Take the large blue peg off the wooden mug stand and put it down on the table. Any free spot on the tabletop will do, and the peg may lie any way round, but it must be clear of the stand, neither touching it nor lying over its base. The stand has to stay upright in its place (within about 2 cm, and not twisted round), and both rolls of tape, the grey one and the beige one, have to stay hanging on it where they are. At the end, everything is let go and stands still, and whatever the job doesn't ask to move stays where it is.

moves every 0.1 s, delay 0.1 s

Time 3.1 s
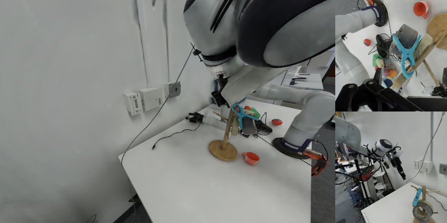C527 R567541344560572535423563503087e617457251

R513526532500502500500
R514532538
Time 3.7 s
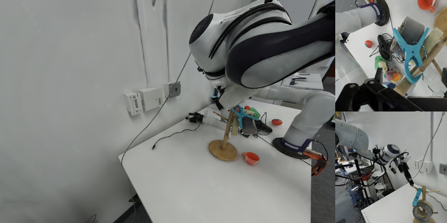C527 R575551357563571532424564508080e616464258

R506520522499498502486
R503515517499498502484
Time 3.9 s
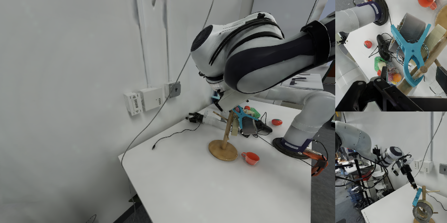C527 R577554360563571532424564509072e615466260

R502511514499498502492
R500507511499497502500
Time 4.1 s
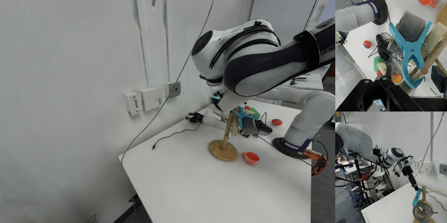C527 R578557362563571532424564509058e615467261

R498505508499497502500
R498503506499497502500
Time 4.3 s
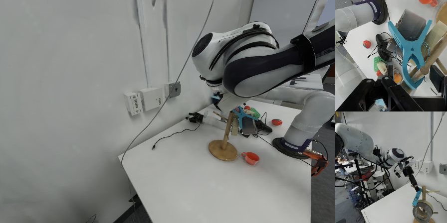C527 R579558363563571532424564510056e615468262

R498503505498497502500
R498503505498497502500
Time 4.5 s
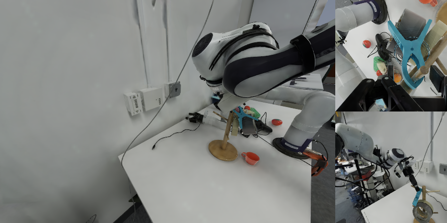C527 R579558363563571532424564509056e615468262

R498503505498497501500
R499503504
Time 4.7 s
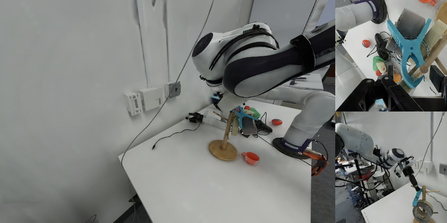C527 R578558363563571532423564509056e615468262

R499502503
R499502501
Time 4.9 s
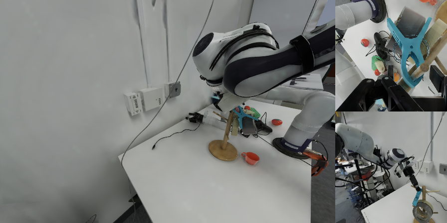C527 R578558364562571532423564507056e615468262

hold
R498501499
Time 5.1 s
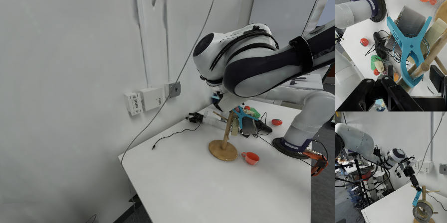C527 R579558365562572533423563507056e615468262

R498500499
hold
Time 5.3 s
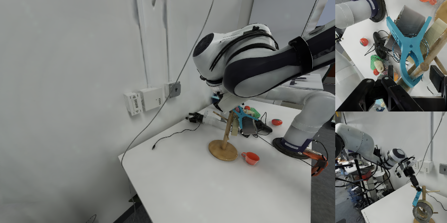C527 R578558365562572533423563506056e615468262

hold
hold
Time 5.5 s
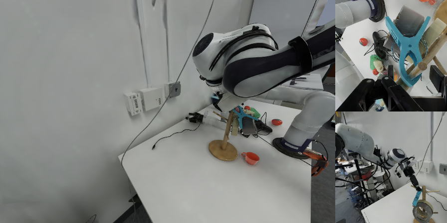C527 R578558365562572533423563506056e615468262

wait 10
R501500499500501500460
R500500499500501500460
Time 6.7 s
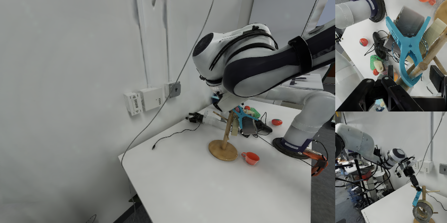C527 R578558365562572532423563506055e615468262

R500500499500500501460
R500501499500500501460
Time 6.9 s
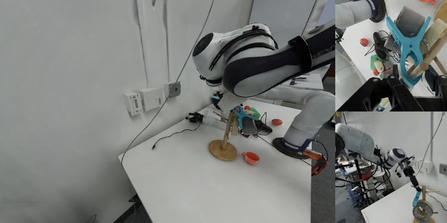C527 R578558365562572532423564506038e615468262

R500501499500500501467
R500501500500500501468
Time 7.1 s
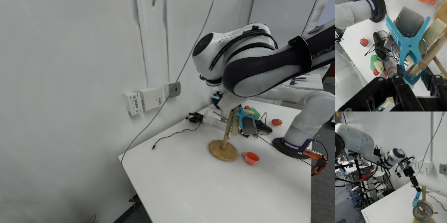C527 R578558364562572532423564506032e615468262

R500501500500500501468
R500501500500500501468
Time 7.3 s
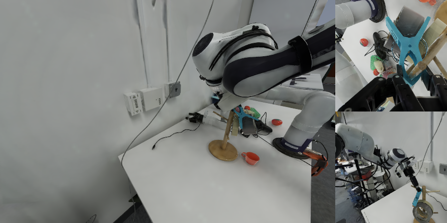C527 R578558364562572532423563506032e615468262

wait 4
R500497499
R500492499
R498489498
R495485497
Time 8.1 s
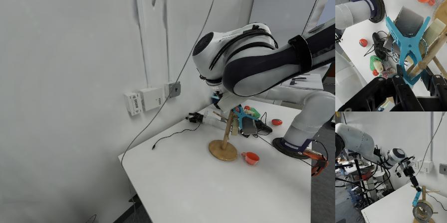C527 R578558364561572532422563507032e616468262

R490480489
R486477480
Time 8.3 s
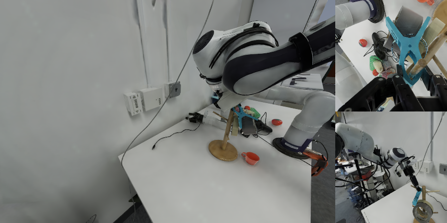C527 R577557364561573532422562507032e616468262

R484476470
R484475463
